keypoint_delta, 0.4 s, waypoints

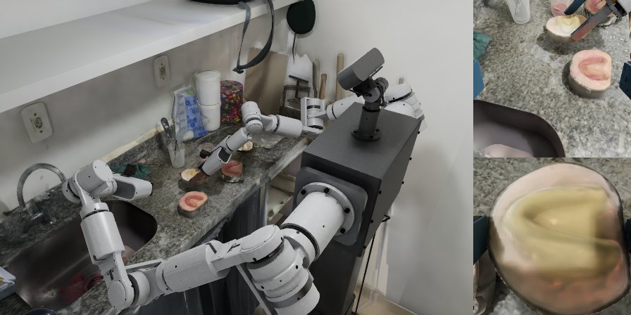R -151 879 1173, -66 73 14, 25 5 97, 87. L -289 744 953, 30 53 79, 93 1 -36, 93. Camera 948, 0 56 83, 100 0 0

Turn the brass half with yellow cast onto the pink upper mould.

R482467500507487502528543383 L500500500504500499496499502
